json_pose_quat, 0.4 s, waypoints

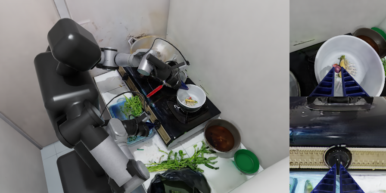R 326 -179 86, 87 3 -50, 3 -100 1, 8. L 559 -127 239, 67 -47 -57, -43 -88 20, 14. Camera 47 -612 1081, 27 52 -81, 89 -46 0
{"right": {"position": [0.326, -0.179, 0.086], "rotation": [0.006, -0.866, -0.016, -0.500], "gripper": 0.008}, "left": {"position": [0.559, -0.127, 0.239], "rotation": [0.192, 0.873, -0.157, 0.421], "gripper": 0.014}}

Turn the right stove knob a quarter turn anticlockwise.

{"right": {"gripper": 0.002}, "left": {"position": [0.564, -0.173, 0.200], "rotation": [0.144, 0.873, -0.310, 0.349], "gripper": 0.007}}
